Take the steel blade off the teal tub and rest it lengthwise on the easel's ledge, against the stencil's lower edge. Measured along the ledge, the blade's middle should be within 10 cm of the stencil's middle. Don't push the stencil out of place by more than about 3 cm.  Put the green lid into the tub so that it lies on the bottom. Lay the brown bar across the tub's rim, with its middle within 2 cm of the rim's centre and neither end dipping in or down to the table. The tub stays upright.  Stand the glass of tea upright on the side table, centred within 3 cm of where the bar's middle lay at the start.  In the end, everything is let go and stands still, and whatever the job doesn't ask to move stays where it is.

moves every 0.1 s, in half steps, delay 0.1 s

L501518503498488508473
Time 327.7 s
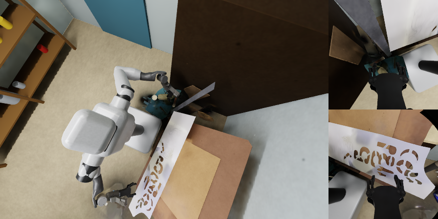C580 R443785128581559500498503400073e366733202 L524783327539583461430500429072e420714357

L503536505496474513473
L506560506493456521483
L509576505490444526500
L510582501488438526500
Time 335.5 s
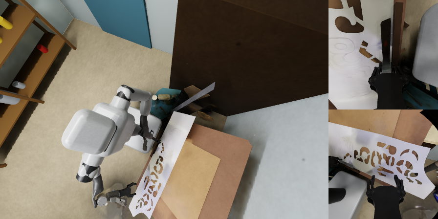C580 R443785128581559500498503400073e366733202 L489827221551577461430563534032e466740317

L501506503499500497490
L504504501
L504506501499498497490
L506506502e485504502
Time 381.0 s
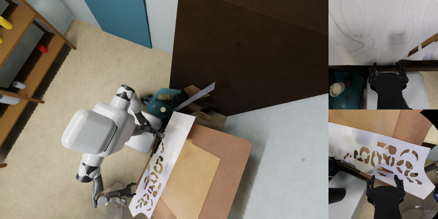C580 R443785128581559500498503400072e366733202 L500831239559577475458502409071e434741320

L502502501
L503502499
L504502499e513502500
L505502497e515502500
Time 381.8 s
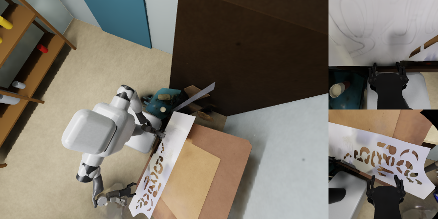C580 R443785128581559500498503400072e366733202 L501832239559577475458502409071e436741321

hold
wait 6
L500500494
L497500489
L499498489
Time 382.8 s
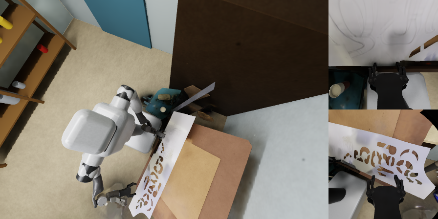C580 R443785128581559500498503400072e366733202 L500833239559577475458502409071e436741320

L500498492
L500498492
L499498489
L499498489
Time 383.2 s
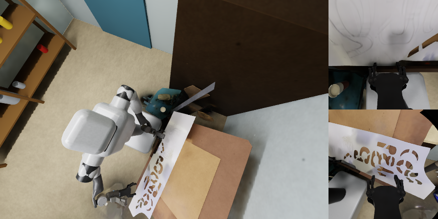C580 R443785128581559500498503400072e366733202 L500833238559577475458502409071e436742319

L499498489
L501498490
L499498489
L500496487
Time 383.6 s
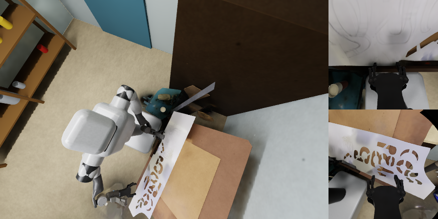C580 R443785128581559500498503400072e366733202 L499833236559577475458502409071e436742318

L500496487
L501498490e514502496
L500498492e513502498
L502498492
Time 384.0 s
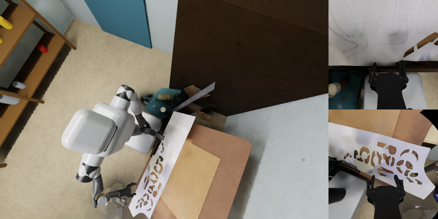C580 R443785128581559500498503400072e366733202 L498833235559577475459502409071e437742317

L502498494
L501498496
L503498497
L503498497
L503498497
L503498497
L503498497
L503498497
L500498494
L499498489
L499498489
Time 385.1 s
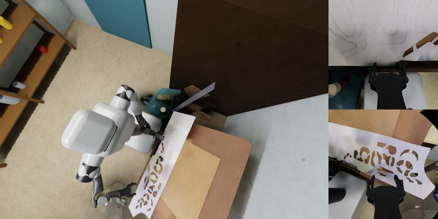C580 R443785128581559500498503400072e366733202 L498833234559577475458502409071e437742317

L501498490
L501498490
L500498487
L501496490
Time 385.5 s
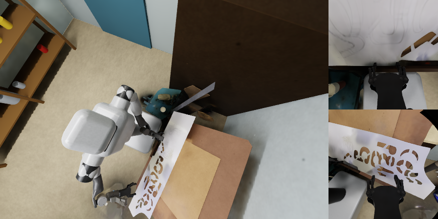C580 R443785128581559500498503400072e366733202 L497833233559577475458502409071e437742316

L502496492
L501496490e515502498
L499498489e516502497
L502498494
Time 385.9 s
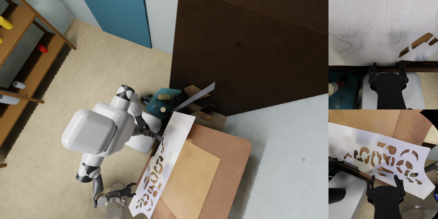C580 R443785128581559500498503400072e366733202 L497833231559577475459502409071e438743315

L501500496
L500500494
L499500491
L500498494
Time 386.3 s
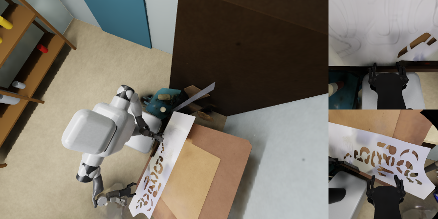C580 R443785128581559500498503400072e366733202 L496833230559577475458502409071e439743315

L503498497
L503498497
L503498497
L503498499
L503498499
L503498499
L503498499
L500488508
L497478516
L498474535
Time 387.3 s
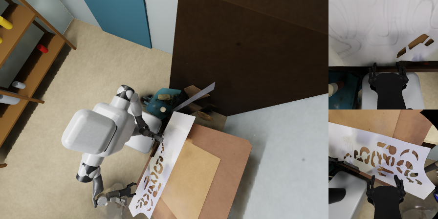C580 R443785128581559500498503400072e366733202 L496831230559576474458502409071e439742316

L501472544
L508464561
L512456571
L512454575
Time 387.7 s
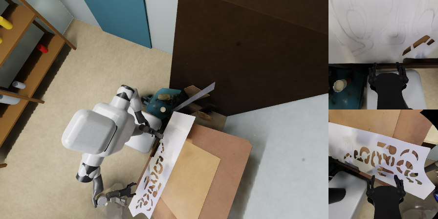C580 R443785128581559500498503400072e366733202 L497824240559577474458502409071e438740326

L511454573
L509464557
L507474544
L500488521e489490515
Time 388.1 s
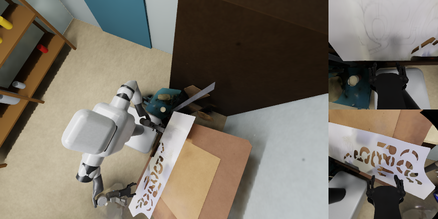C580 R443785128581559500498503400072e366733202 L500816253559577475458502409071e437734339

L498498508e487496502
hold
hold
hold
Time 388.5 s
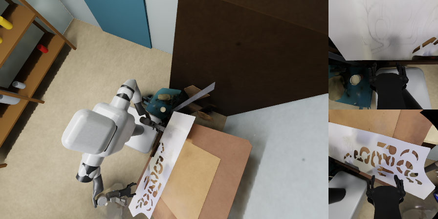C580 R443785128581559500498503400072e366733202 L500815254559577475458502409071e436733341

hold
hold
hold
hold
